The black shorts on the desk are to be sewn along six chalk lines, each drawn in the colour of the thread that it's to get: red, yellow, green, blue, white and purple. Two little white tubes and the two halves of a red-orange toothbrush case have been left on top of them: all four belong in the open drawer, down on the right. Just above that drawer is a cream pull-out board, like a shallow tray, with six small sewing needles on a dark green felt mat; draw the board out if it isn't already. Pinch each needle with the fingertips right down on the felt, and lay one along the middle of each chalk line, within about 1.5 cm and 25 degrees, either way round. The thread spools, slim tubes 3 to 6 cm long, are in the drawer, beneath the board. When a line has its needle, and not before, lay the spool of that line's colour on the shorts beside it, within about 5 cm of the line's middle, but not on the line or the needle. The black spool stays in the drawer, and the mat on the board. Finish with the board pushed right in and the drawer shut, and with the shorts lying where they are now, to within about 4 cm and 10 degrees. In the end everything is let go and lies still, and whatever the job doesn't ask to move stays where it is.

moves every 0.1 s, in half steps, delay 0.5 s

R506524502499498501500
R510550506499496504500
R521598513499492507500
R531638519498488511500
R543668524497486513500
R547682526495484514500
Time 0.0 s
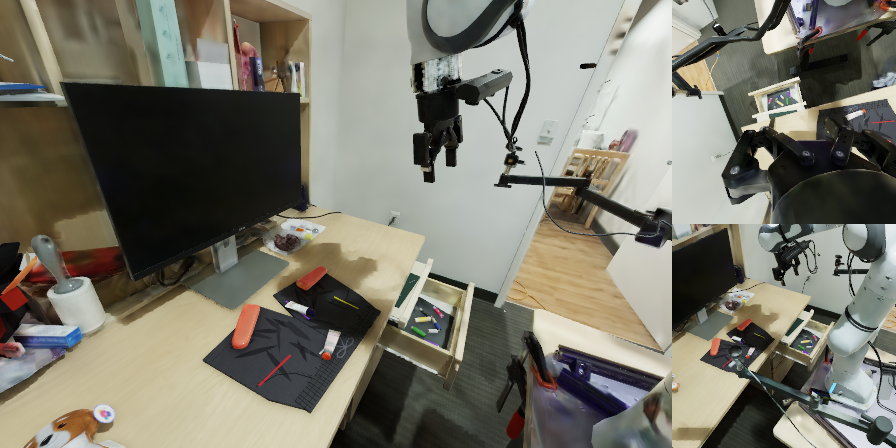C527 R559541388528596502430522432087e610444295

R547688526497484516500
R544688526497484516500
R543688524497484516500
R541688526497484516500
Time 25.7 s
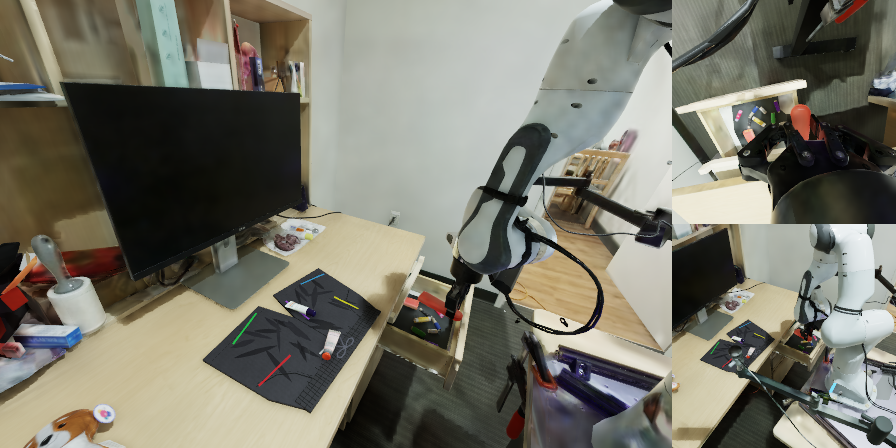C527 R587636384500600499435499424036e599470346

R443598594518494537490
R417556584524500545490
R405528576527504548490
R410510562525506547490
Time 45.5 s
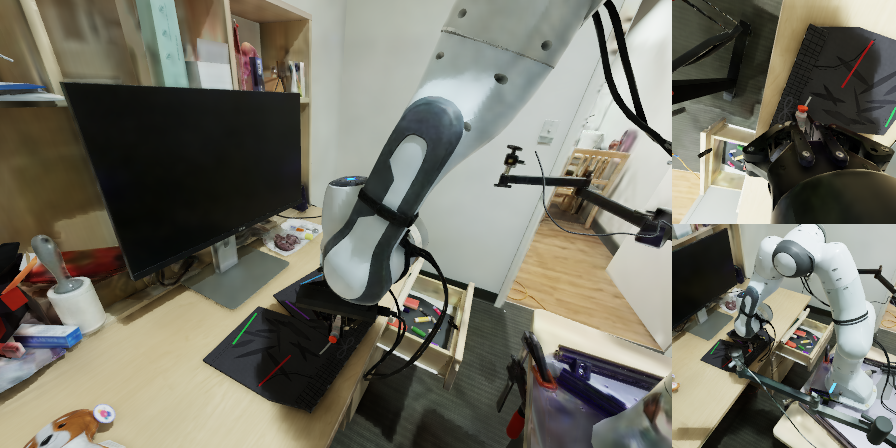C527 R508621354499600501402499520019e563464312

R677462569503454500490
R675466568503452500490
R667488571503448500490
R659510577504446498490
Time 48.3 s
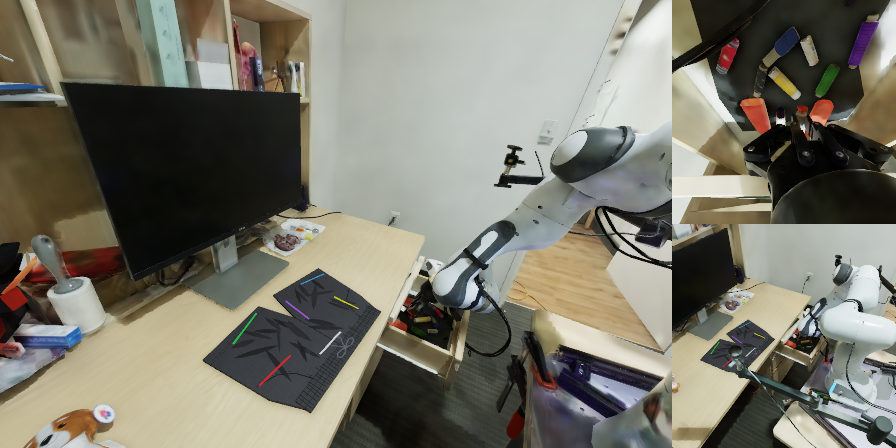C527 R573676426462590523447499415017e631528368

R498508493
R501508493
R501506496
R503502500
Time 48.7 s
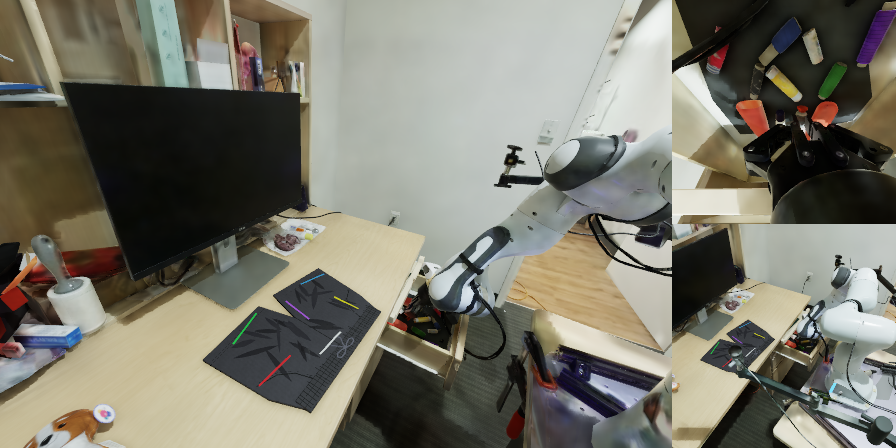C527 R572679426462589523447499415017e630531368

R503500500
hold
hold
hold
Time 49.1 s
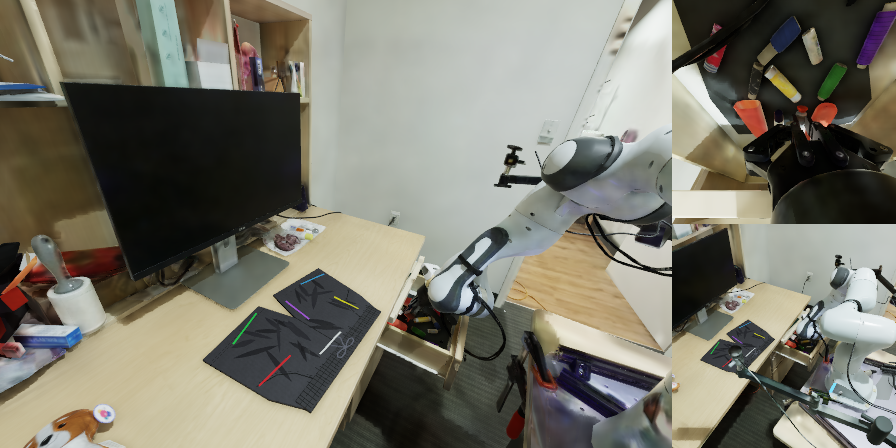C527 R572680426462590523448500415017e629532368

hold
R500498500499500501514
R500500500499500501511
R500500500497502500511
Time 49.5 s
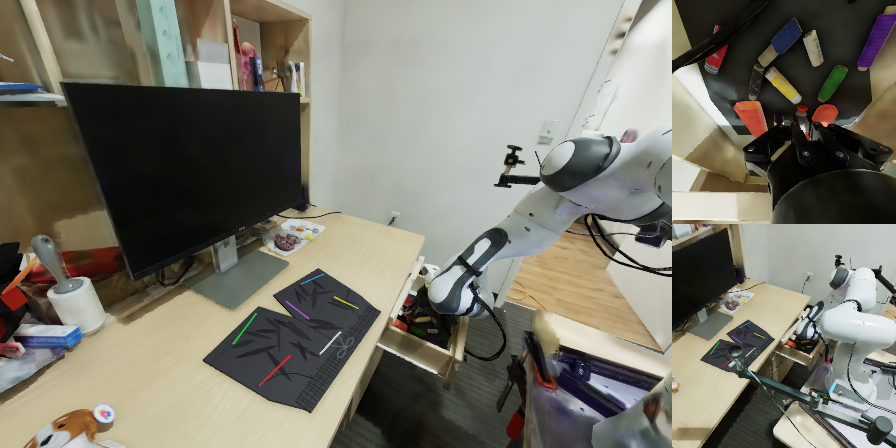C527 R572680426463590523448501414017e628532369

hold
R509478492
R519456488
R525416469494498495500
R531380450492498491500
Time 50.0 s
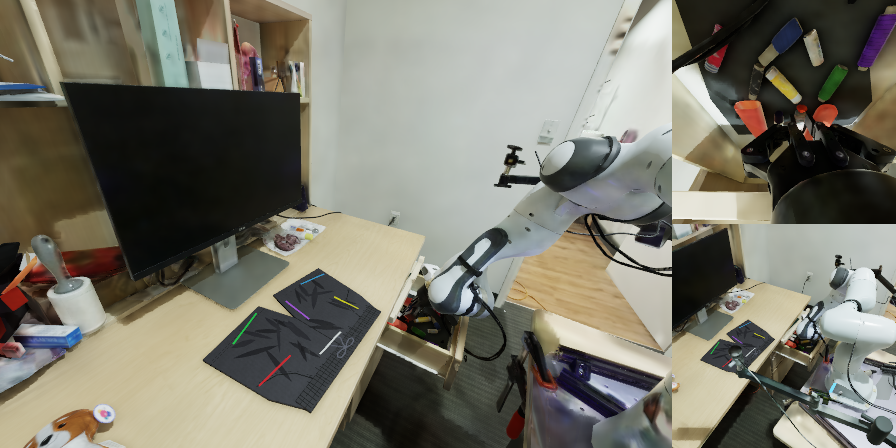C527 R572680426463590523449501414026e628532369

R523348416489496482500
R516328389486494477500
R492336359486496477519
R472346342487498478519
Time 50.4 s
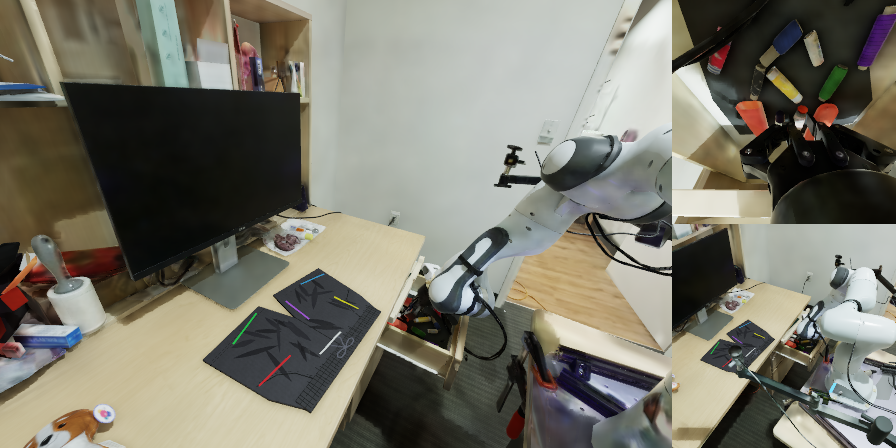C527 R573679426463590524447501415028e628529368

R450376330491500484516
R440402326494500486506
R446428350497500489500
R457446376500502492500
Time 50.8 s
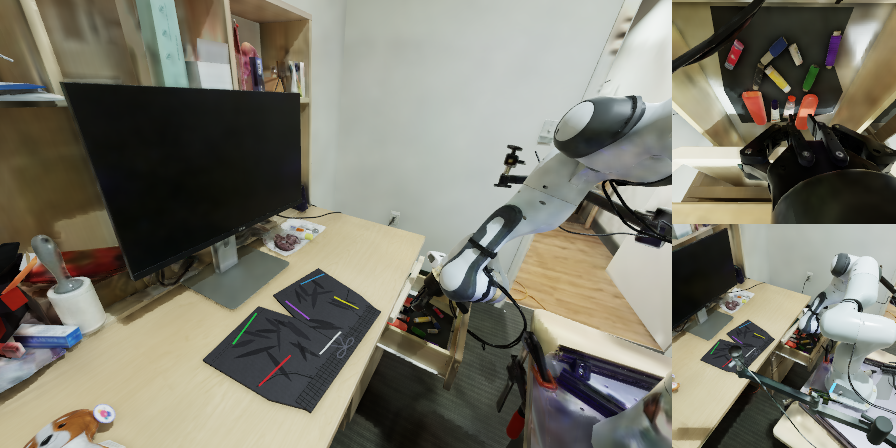C527 R574662419467592520450500414030e625511368

R473468431504504501500
R486484474508504509500
R496500507509506514500
R494512524511504518500
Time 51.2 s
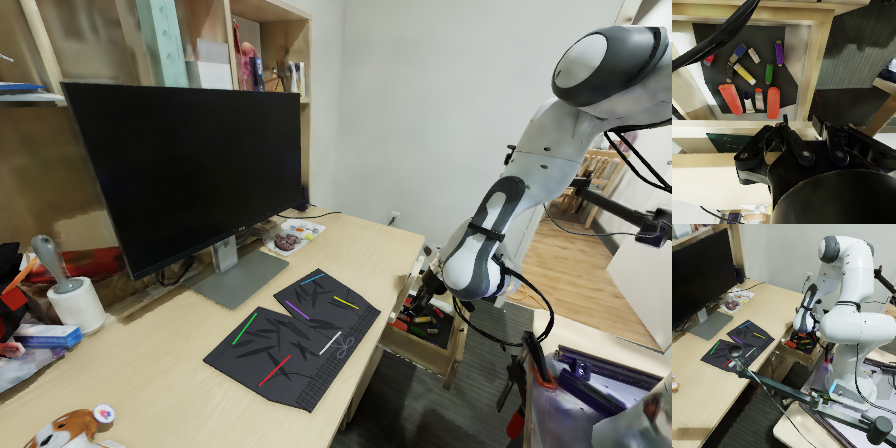C527 R564647397471595515451499413047e610490363

R484518524506504514500
R474522523505502510500
R467522522503500505500
R461518519
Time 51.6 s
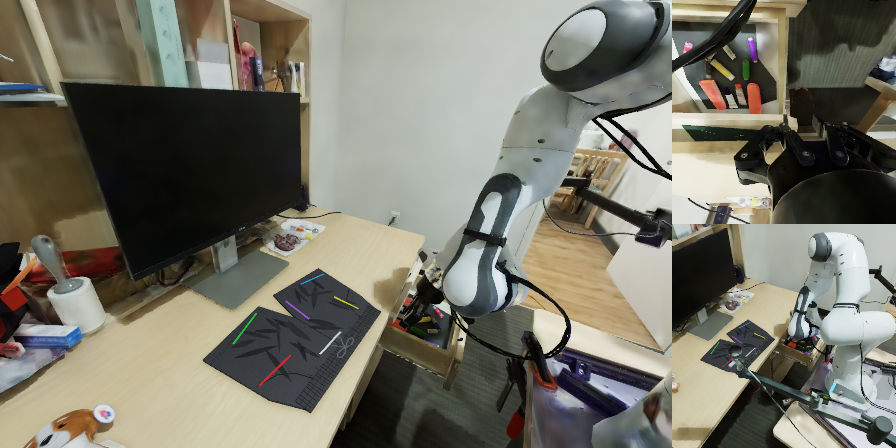C527 R557642386470594517451500413047e601487360

R470514513
R479510508
R488506505
R492504503
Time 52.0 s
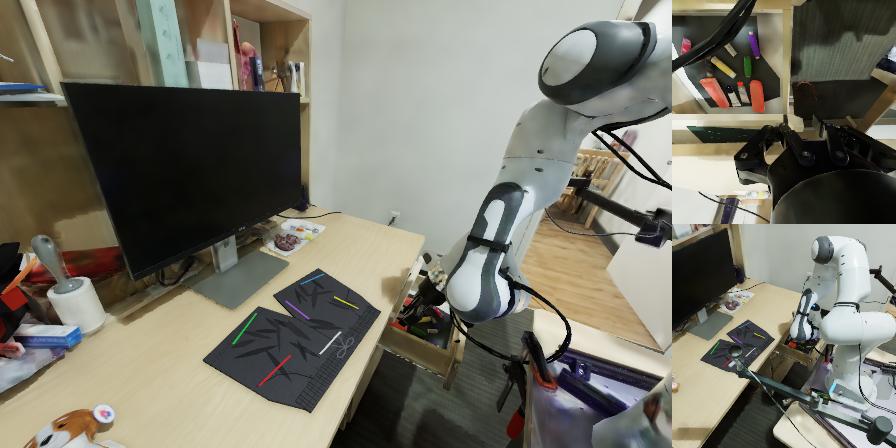C527 R556645389466592520449500414047e603491363

R493502502500500500460
R493502502500500500460
R494502500500500500460
R497502500500502500465
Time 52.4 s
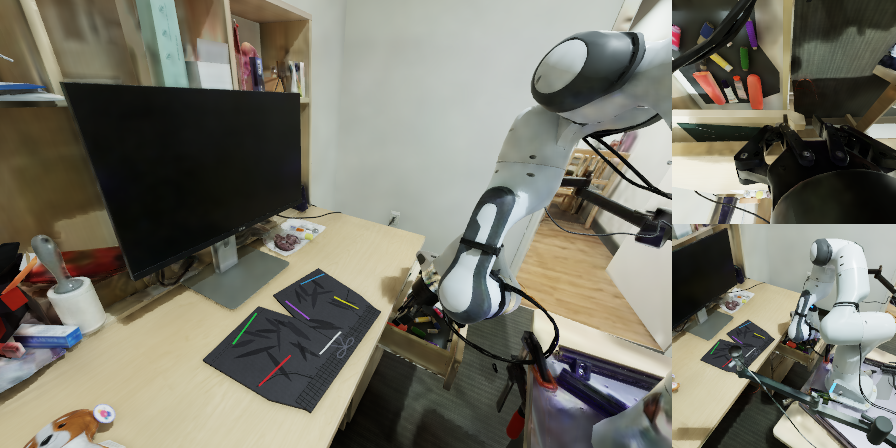C527 R553646391464591520450500414047e602494363

R500502500500502500475
R501502501501500499478
R500502500501500499478
R501502501501500499478e509504502
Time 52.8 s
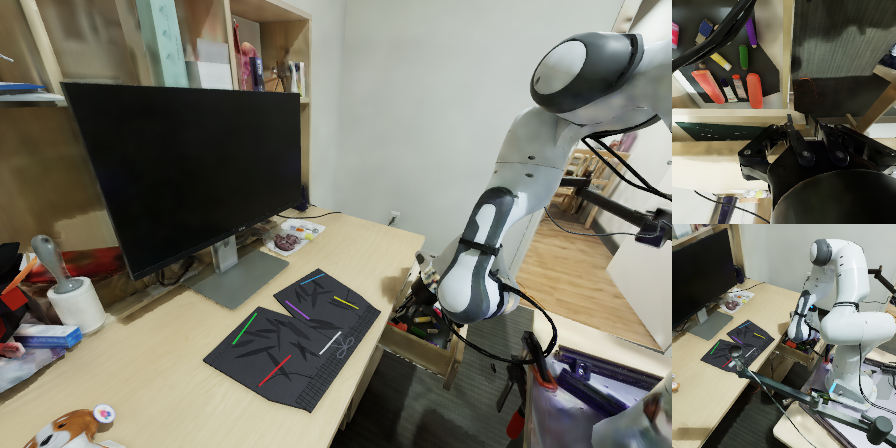C527 R552646391464591521450500413029e602494364

R503502500e509504502
hold
R504502498
R504502498
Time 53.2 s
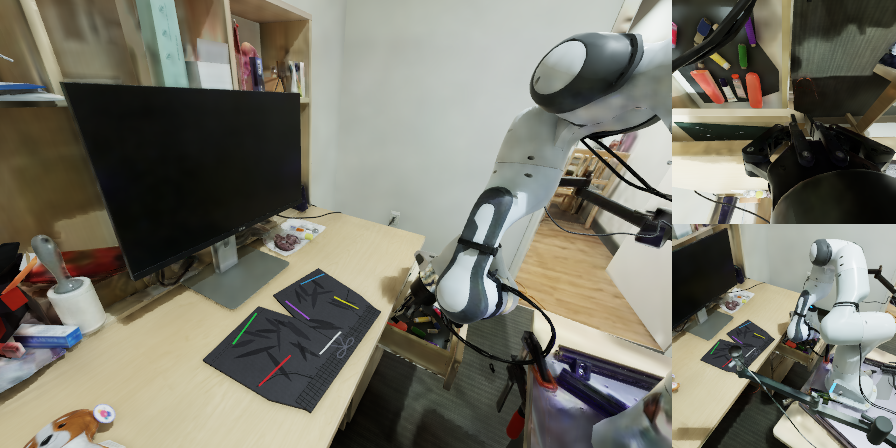C527 R552646391464591521449500414021e602494364

R504502498
R504502498
R504502498
R504502498
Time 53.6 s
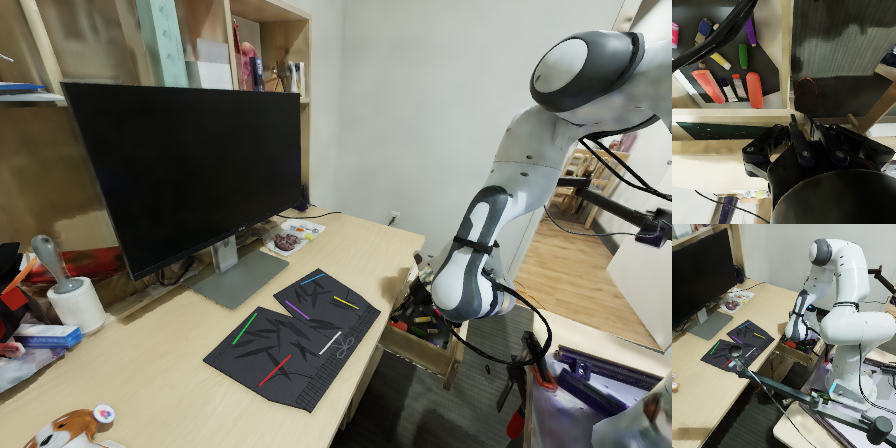C527 R551646391465591521449500414021e602494364

R521502489492500488490
R537500479484500475490
R568498459470500452490
R601498440459500432490
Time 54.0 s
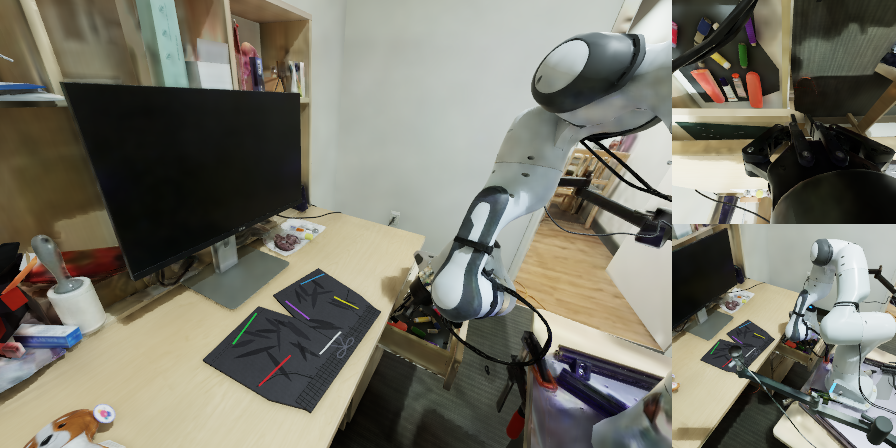C527 R551646391464591521449500414021e603494364

R631496421451500419490
R651494412451502416490
R653494409462506434490
R648496412473508452490
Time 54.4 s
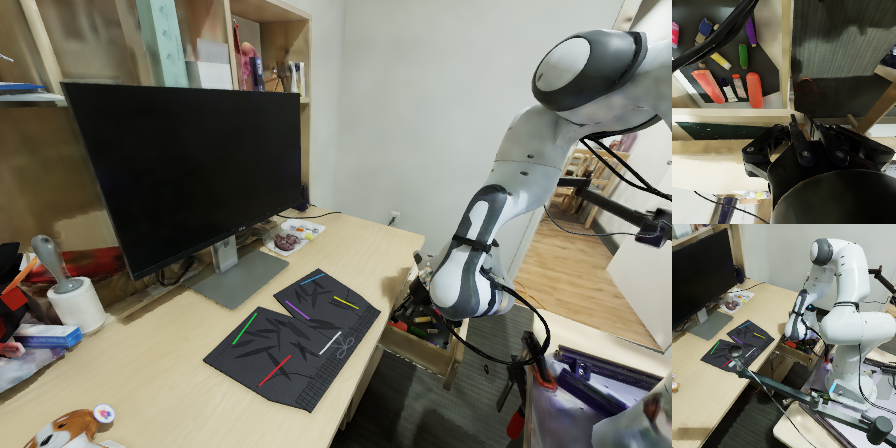C527 R552646391469593518449500414021e598490360

R641498417486510471490
R642498415492510485490
R625498426495508490490
R604500437498506496490
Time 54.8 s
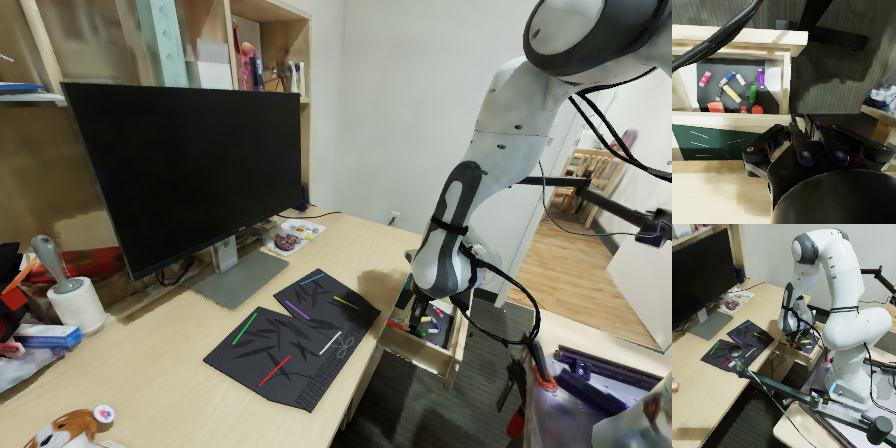C527 R566646383501600499453500412021e582480350

R570500458498506496490
R541500475
R520500486
R511500494
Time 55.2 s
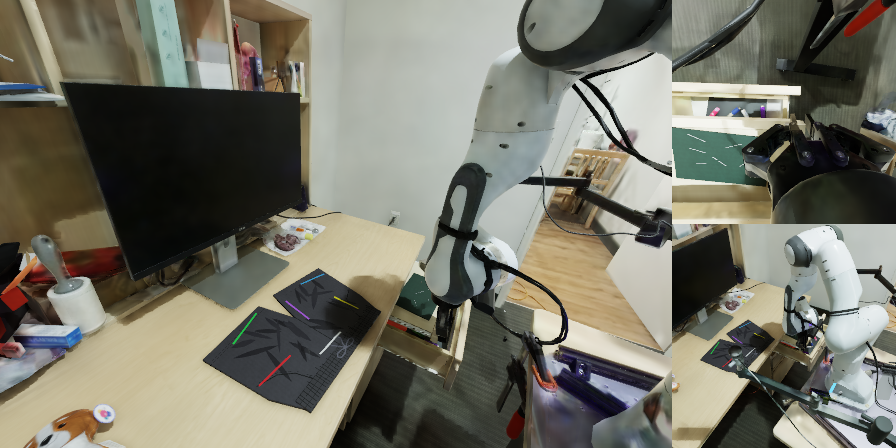C527 R585646372514599492452500412021e578477345

R508500494
R508500494
R508500494
R508500494
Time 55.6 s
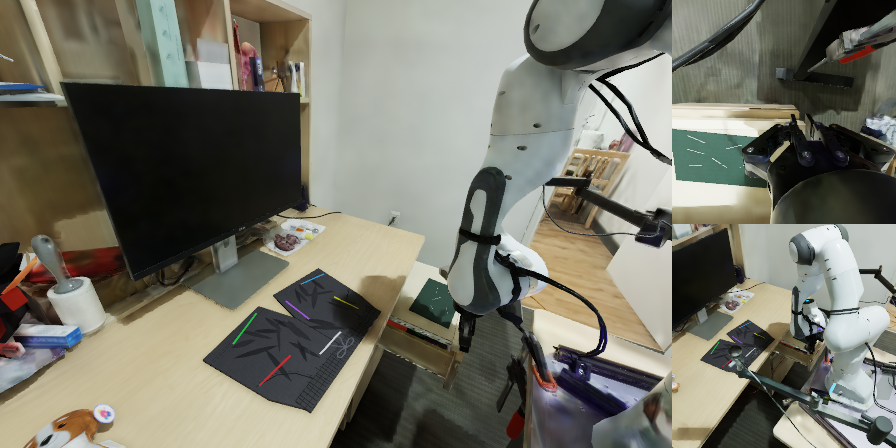C527 R592646367515598491451500413021e581476346

R508500494
R508500494
R508500494
R508500494
R508500494
R505500497500502500524
R503500500500500500524
R503500500500500500524
R497496503501500501516
R491468510503500500507
R487440515
R486424525
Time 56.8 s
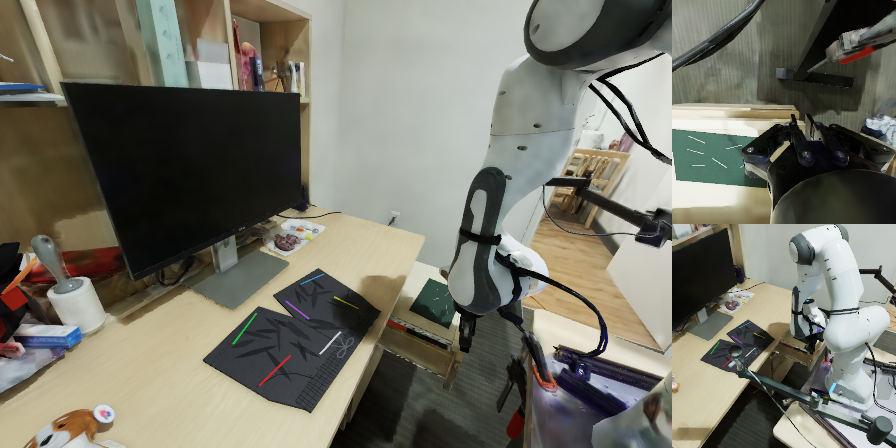C527 R593646367515598491451500413025e581477346

R485412532503498503500
R487426542502484504500
R489442549502472507500
R493468580502452510500
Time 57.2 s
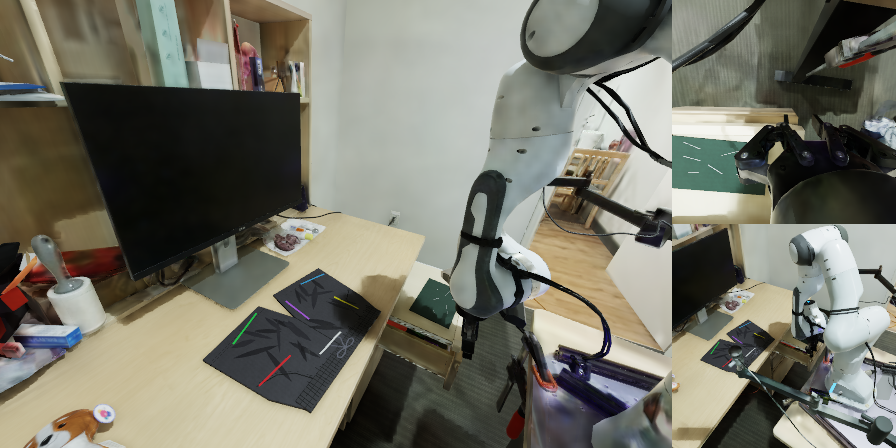C527 R594646366516598490451499413045e581476346

R497486612502440513500
R496502652501424517475
R496514679501414520475
R497522682501414517479
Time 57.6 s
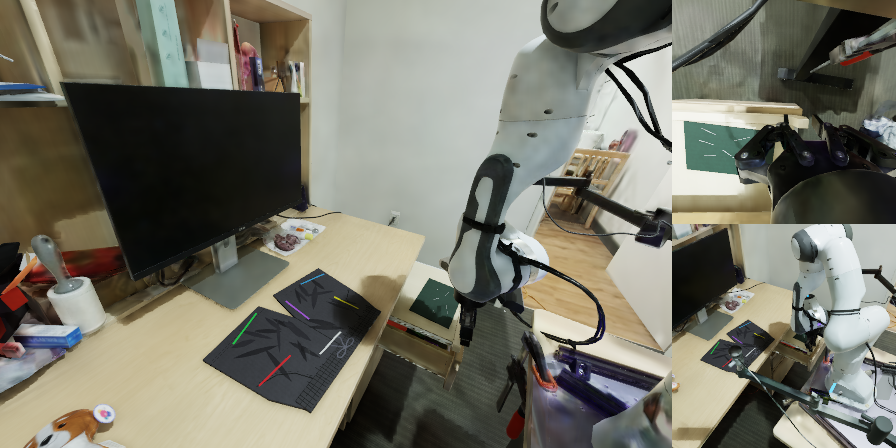C527 R592640371515599492455499410045e583472344

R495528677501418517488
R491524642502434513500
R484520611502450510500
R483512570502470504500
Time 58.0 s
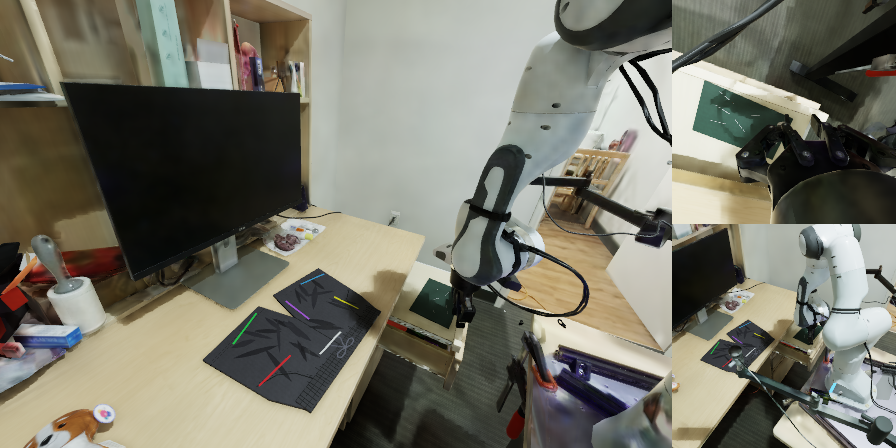C527 R592639385510599497487498401037e591472347

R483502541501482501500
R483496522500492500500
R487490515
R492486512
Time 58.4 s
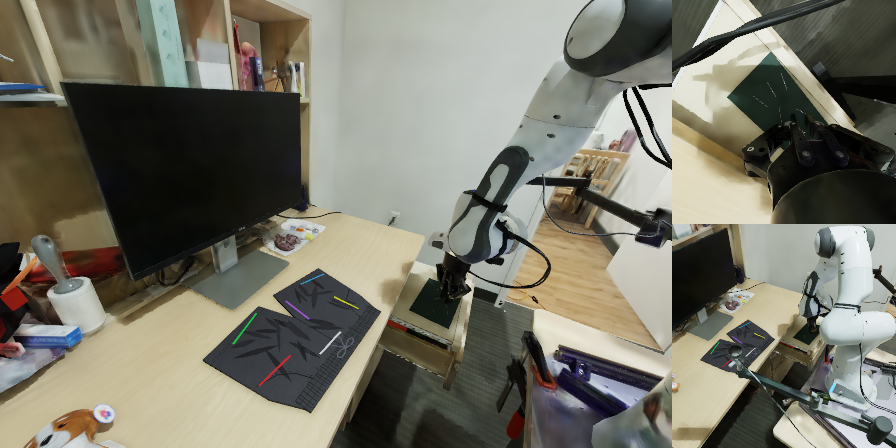C527 R594642408501600499527499404020e606479356

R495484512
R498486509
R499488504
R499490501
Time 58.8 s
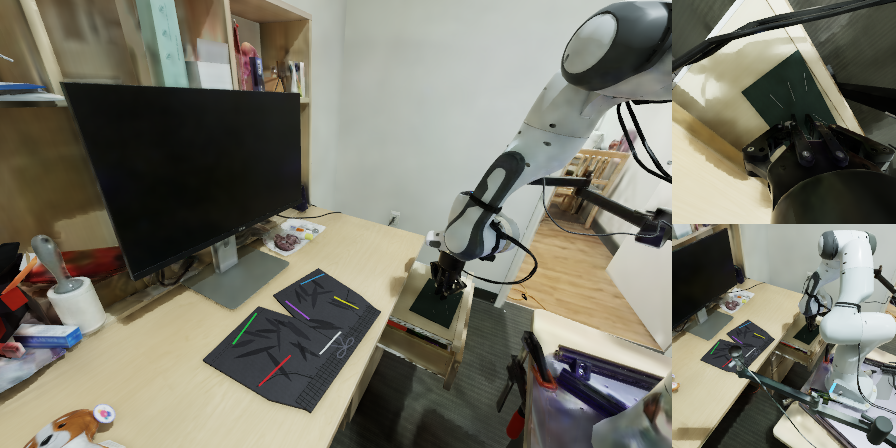C527 R592645413499600500536500407020e610483359

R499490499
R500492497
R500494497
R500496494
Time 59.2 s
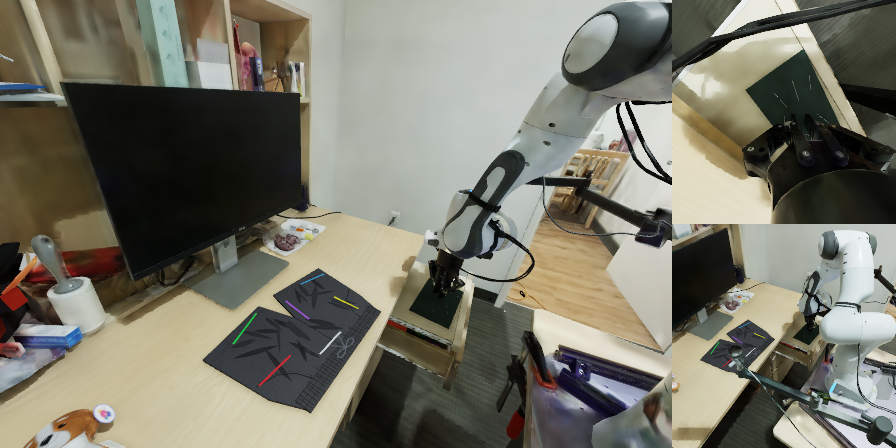C527 R592644415499600500538500407020e610483359

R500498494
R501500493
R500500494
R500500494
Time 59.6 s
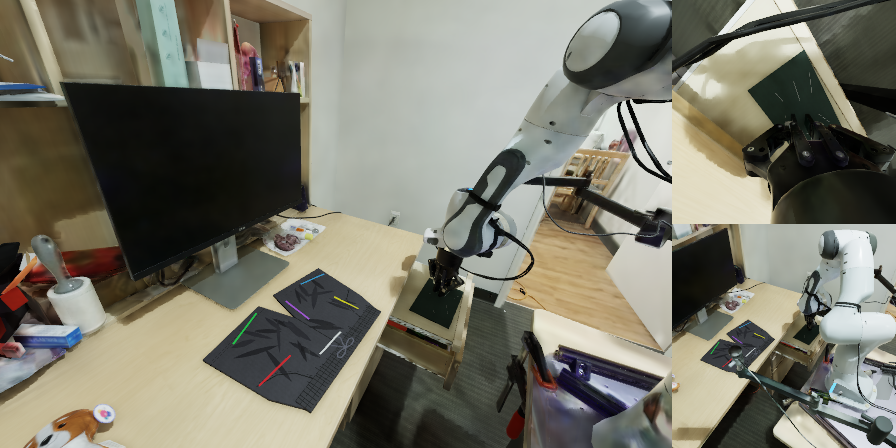C527 R592643416500600500537500407020e610483359

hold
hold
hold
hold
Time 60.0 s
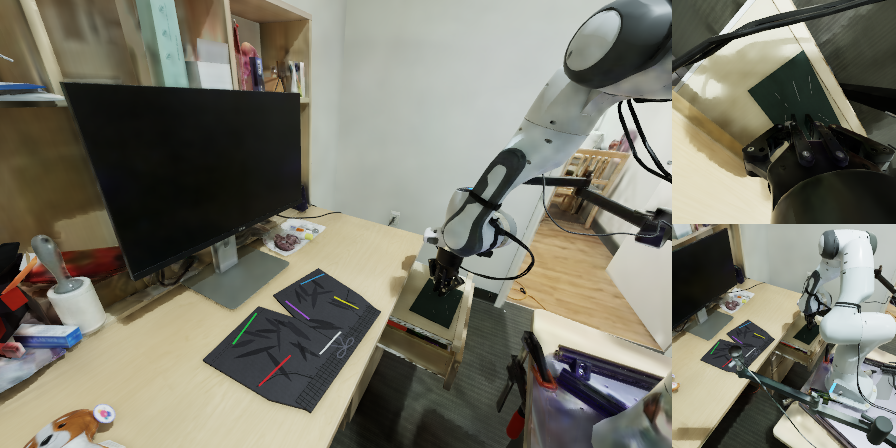C527 R592643415500600500536500407020e610483359

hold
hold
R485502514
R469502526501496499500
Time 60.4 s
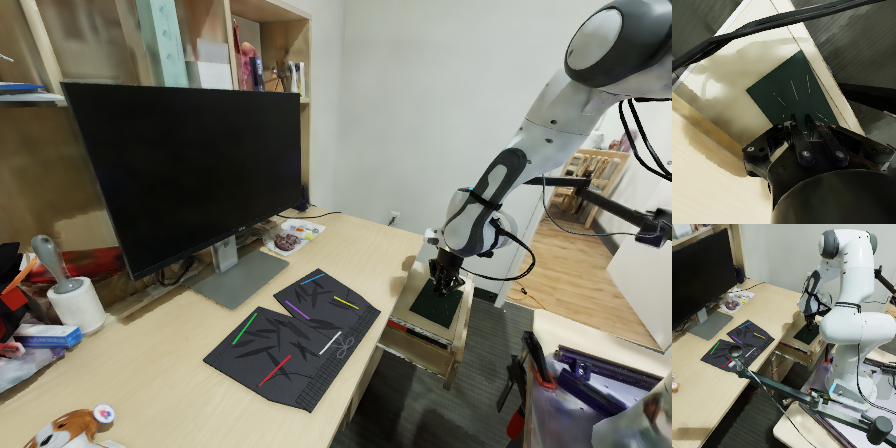C527 R592643415500600499536500407020e610483358

R459502534
R455504538
R468508530
R483512522
R495516514
R501518511
R499518510
R499516510
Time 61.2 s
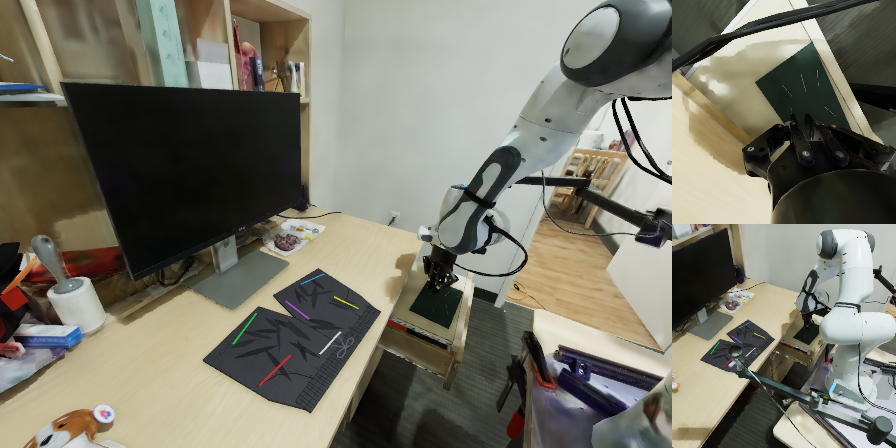C527 R586641418500600501538501408020e607482358

R499512507
R499508504
hold
hold
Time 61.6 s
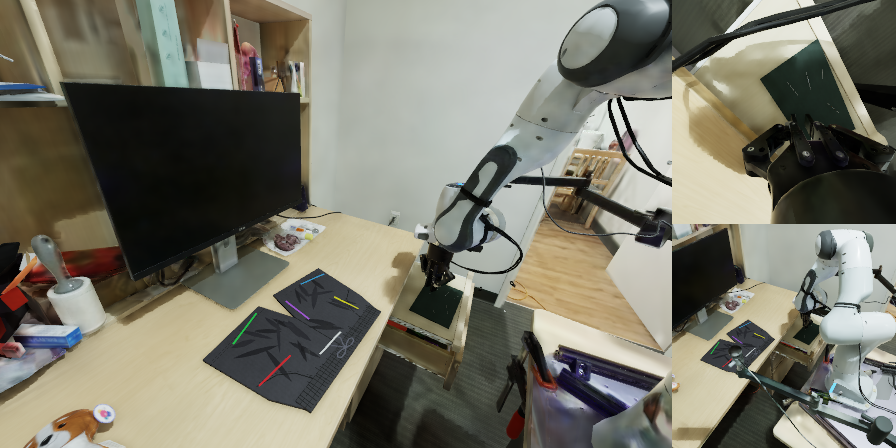C527 R585641419500600501538501408020e607483358

R499496499
R500494497
R500496497
R500496497
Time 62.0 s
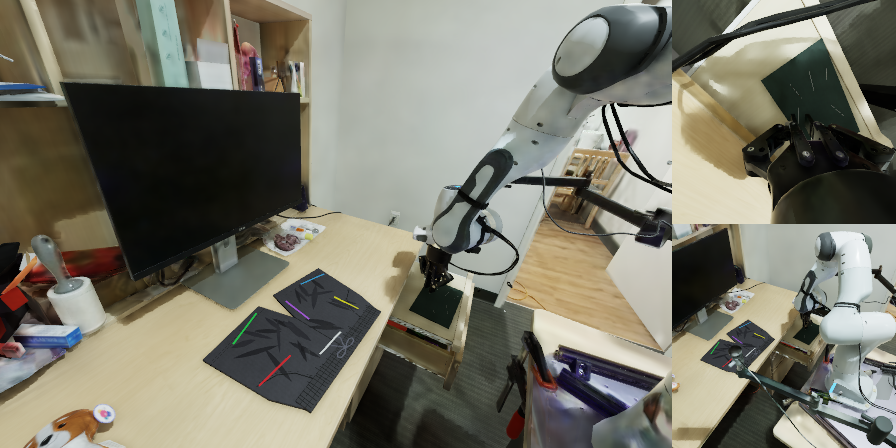C527 R585644420501600500538500407020e607485360

R500496497
R500496497
R500496497
R500496497
R500510497500494500500
R501524496500488500500
R501528496500488500500
R503532497500488500500
R501530501501490501500
R502528507501492501500
R501526511503492500500
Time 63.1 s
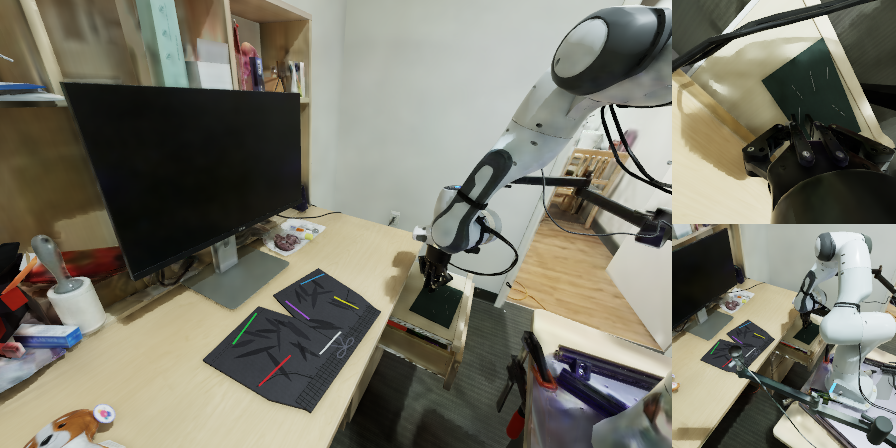C527 R585644420500600500538500408020e606486360

R501524514504492501500
R502522513504492501500
R502518513504494501500
R502516513504494501500
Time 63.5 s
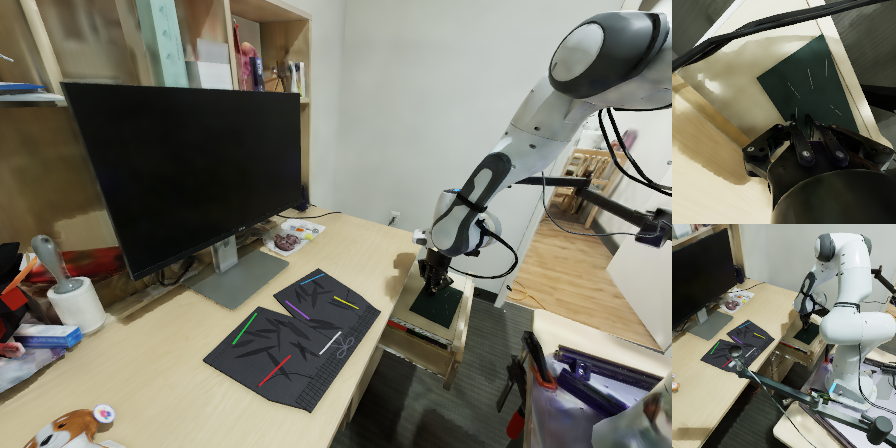C527 R585646418500600498540498408020e606487361

R502514513504494501500
R502514513504494501500
R503514511504494501500
R503512508
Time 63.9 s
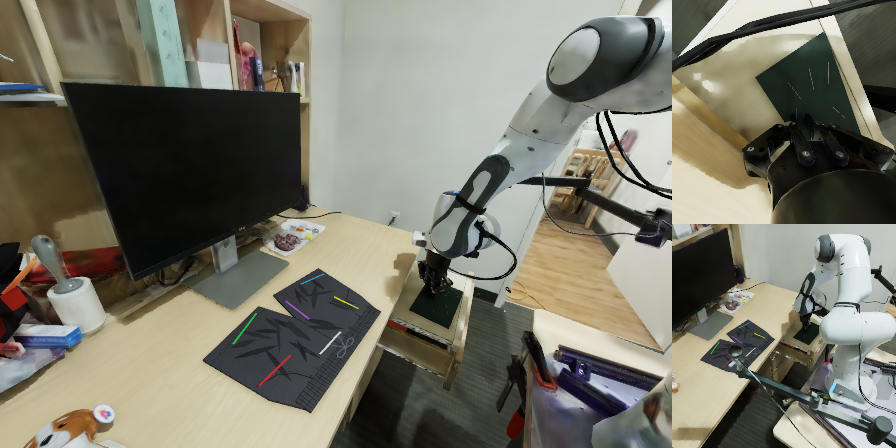C527 R585647418500600498540498409020e606488361

R506508505
R504508504
R504506501
R504506501
R504506501
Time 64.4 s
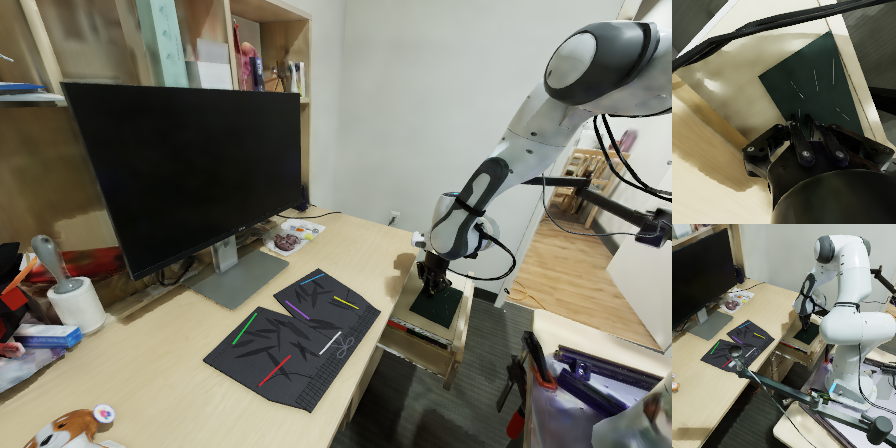C527 R585649419500600499543499410020e607489362

R504506501
R503506500
R503506500
R503506500
R503506500
R503506500
R503506500
R503506500500500500479
R503506500500500500479
R504508498499500499483
R500508497500500500492
R497480497
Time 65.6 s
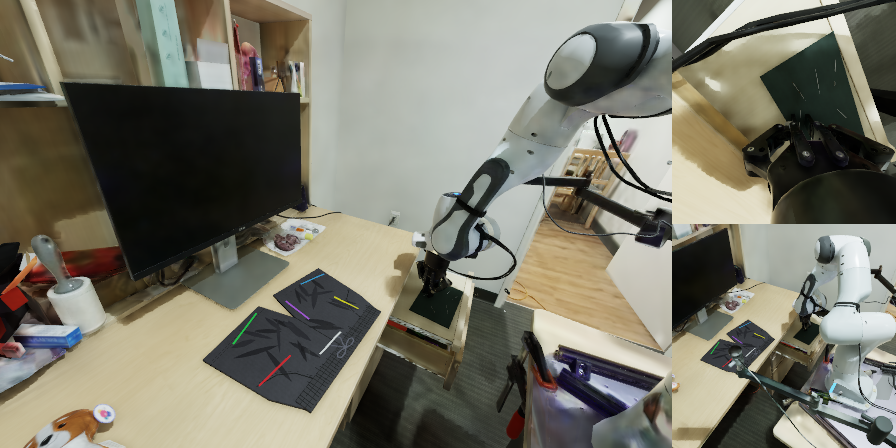C527 R585649420500600500543500410020e607489362

R497454497
R478414483499498499500
R456376469499496499498
R413348447497492497498
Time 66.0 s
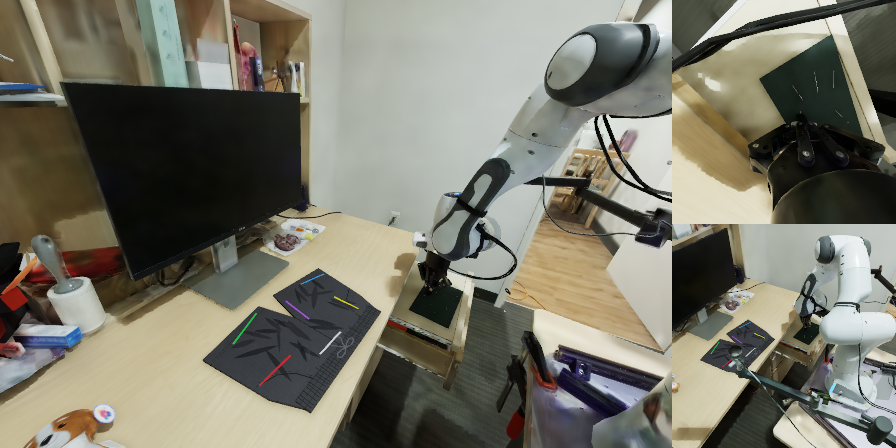C527 R586649420500600500543500410001e607489362

R384334426496490496498
R354348421495490493498
R337368422495492493498
R325400432495492493498
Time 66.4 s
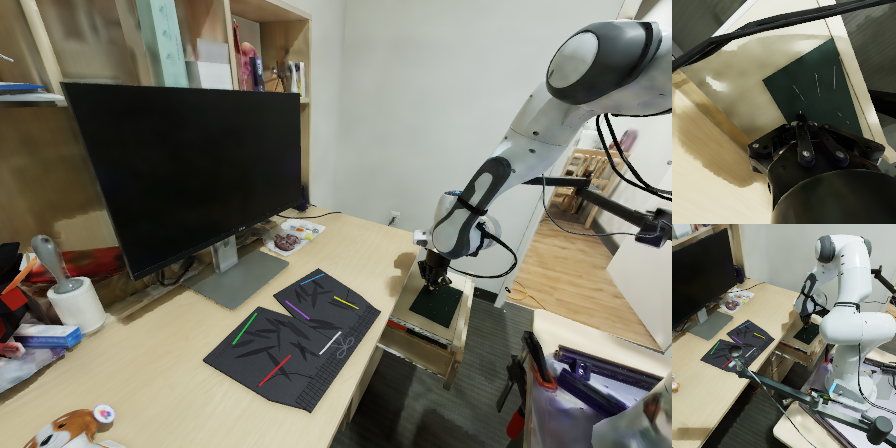C527 R585646421499600501544501410001e607487361

R321426443494494495498
R319448460496496496498
R317460474494496498498
R312470483494496498498
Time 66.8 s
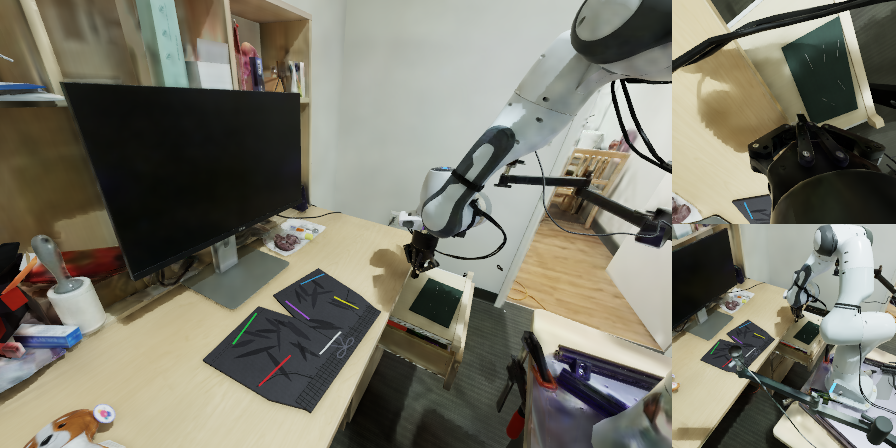C527 R567629418499600502551503414001e602476353

R307478486494496498498
R307484489494498498498
R307486489494498498498
R332502490494500498498
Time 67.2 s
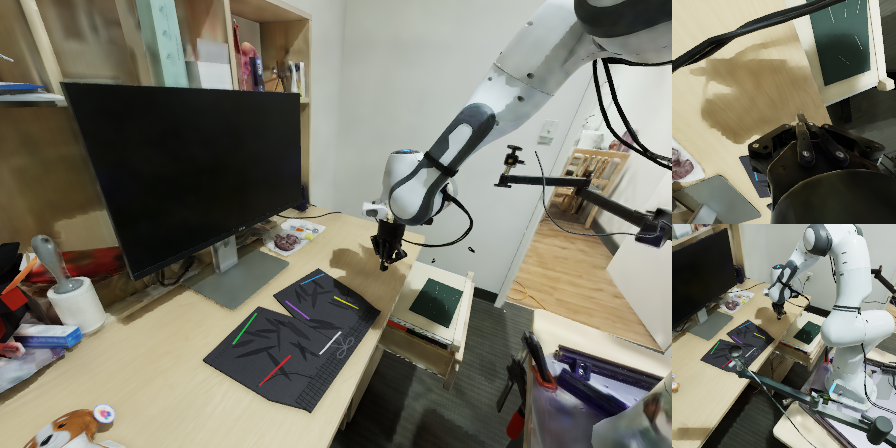C527 R540619412500600502557502418001e592473348

R358518491493500499498
R406534491493502499498
R443544492494504498498
R470538492496506499498
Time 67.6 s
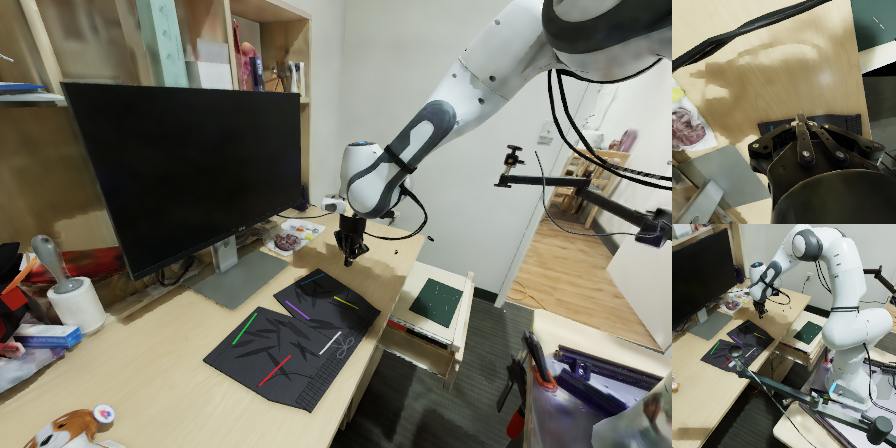C527 R509617412500600502562502422001e580480348

R482526490497506497498
R485514490498506496498
R485508490
R485498490
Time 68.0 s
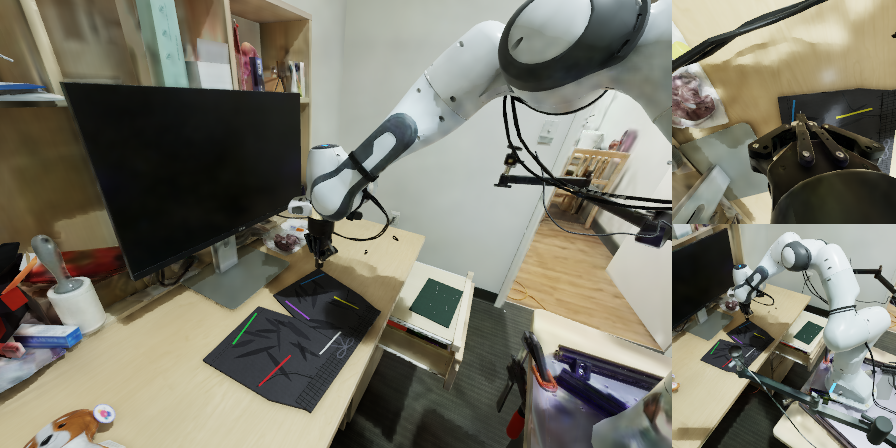C527 R493622412499600501564502424001e571490350

R487490488
R485484487
R488484487
R489484485
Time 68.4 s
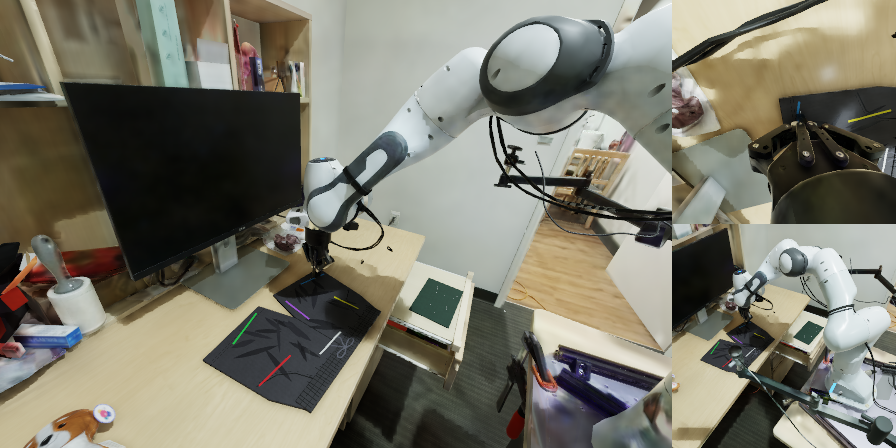C527 R493629412499600499564500423001e570496352

R489484485
R491484486
R497484489
R502486494
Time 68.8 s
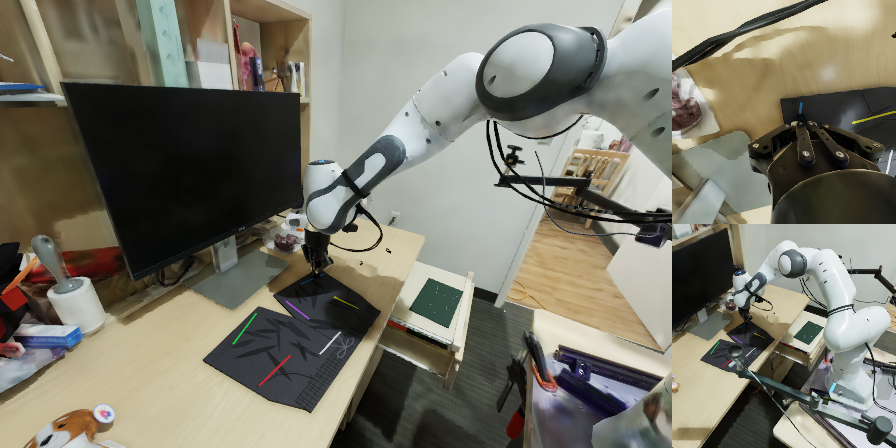C527 R492630412499600499564500423001e569497352

R507488498
R510490501
R508494500
R505496497
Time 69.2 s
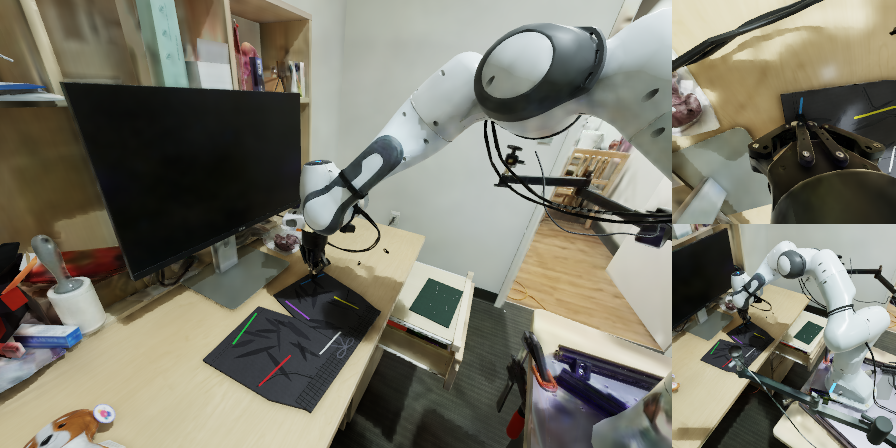C527 R490630411499600500562500422001e568497352

R504500493
R504502493
R501502493
R501500496
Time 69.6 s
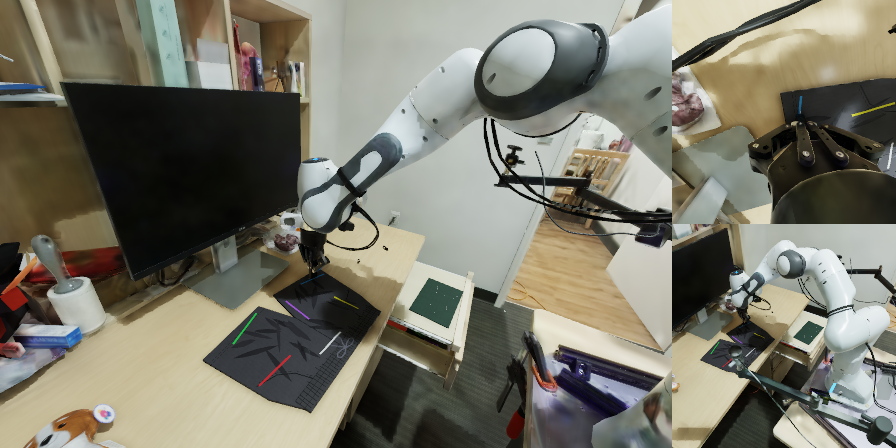C527 R490628411501600500562500422001e568497351

hold
hold
hold
hold
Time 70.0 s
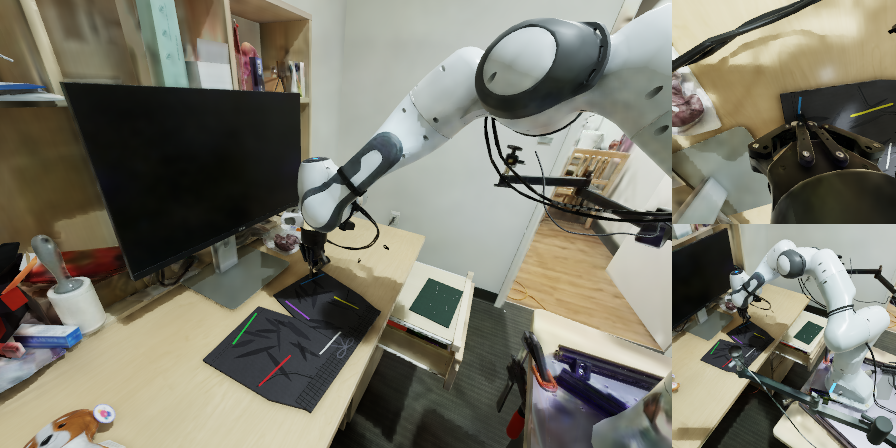C527 R491628411501600500562499422001e568496351

hold
hold
hold
R496500499
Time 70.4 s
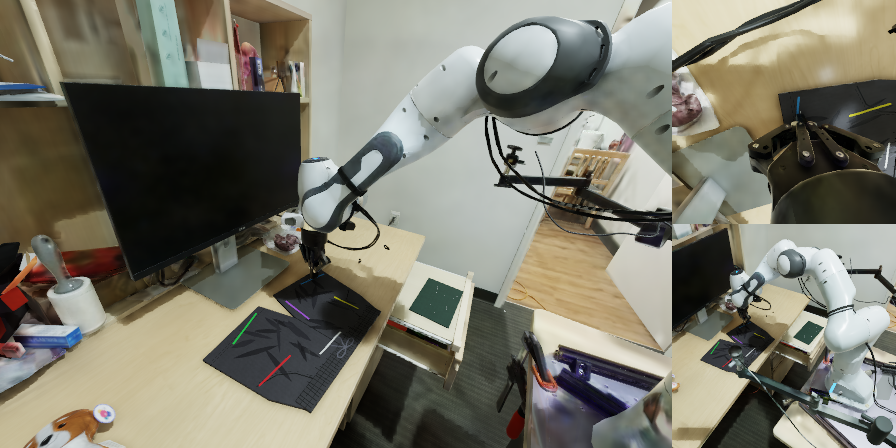C527 R491628411501600500562499422001e568496351

R496500499
R496502499500500503519
R497502497500500503519
R504478498499500501517
R511454499499500501508
R547446501
R579446501
R629462499
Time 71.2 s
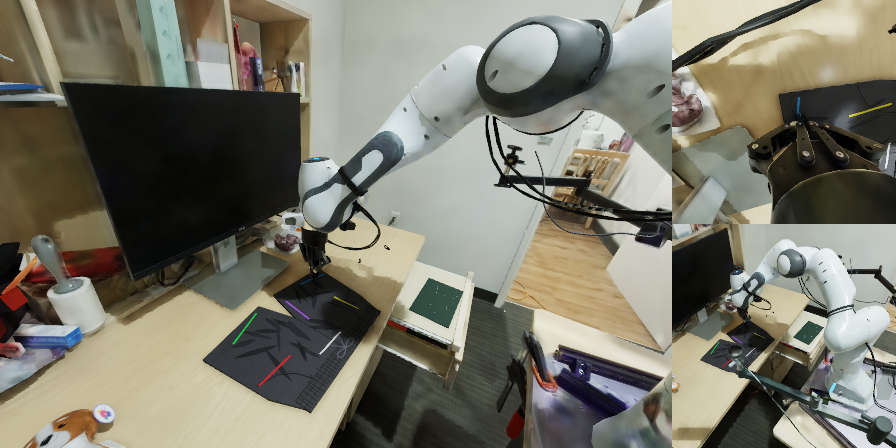C527 R491628411501600500562500422008e568495351

R663476497
R684486495
R694490493
R692488491500498500500
